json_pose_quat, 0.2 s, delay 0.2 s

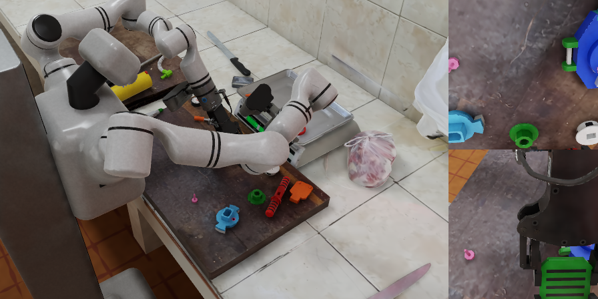R 350 -128 137, -21 45 -87, 91 42 0, 49. L 336 -97 148, 20 -46 -86, 91 41 -1, 50. Camera -221 -833 1010, 42 60 -68, 82 -58 0
{"right": {"position": [0.350, -0.128, 0.137], "rotation": [0.218, -0.518, -0.815, -0.138], "gripper": 0.049}, "left": {"position": [0.336, -0.097, 0.148], "rotation": [0.217, 0.522, 0.813, -0.143], "gripper": 0.050}}

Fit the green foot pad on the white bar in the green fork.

{"right": {"rotation": [0.217, -0.518, -0.815, -0.138], "gripper": 0.062}, "left": {"rotation": [0.217, 0.521, 0.813, -0.143], "gripper": 0.036}}
